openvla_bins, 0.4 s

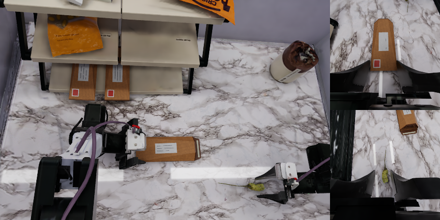R 289 231 821, -92 13 36, 3 -91 41, 48. L -70 122 851, 86 14 48, 4 94 -35, 80. Camera 858, 15 -35 -92

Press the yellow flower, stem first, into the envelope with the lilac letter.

132 131 127 129 128 130 119 128 128 128 128 128 128 164
